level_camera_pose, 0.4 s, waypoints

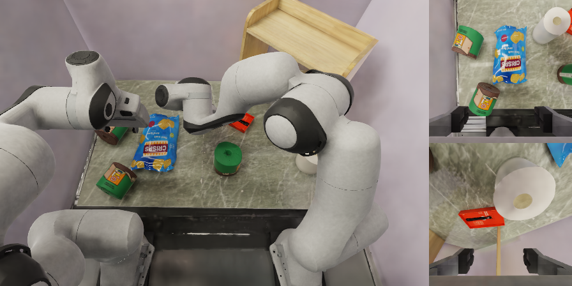R -18 759 653, 48 70 53, -74 0 68, 60. L -288 636 426, -2 100 -1, 100 2 -2, 78. Camera 952, 2 86 51, 100 -3 0
R496690413548570553426500568060 L428659356498600499600502498078

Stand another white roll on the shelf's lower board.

R493692414550571550429500571060
